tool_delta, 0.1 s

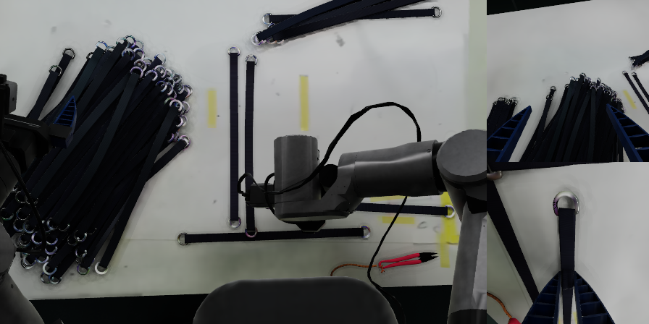R 139 1157 135, 18 98 0, 4 0 100, 16. L -324 922 275, 19 59 79, 98 -2 -21, 102. Camera 1172, 0 98 18, 100 0 0

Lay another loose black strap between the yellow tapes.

R502503491497500485484
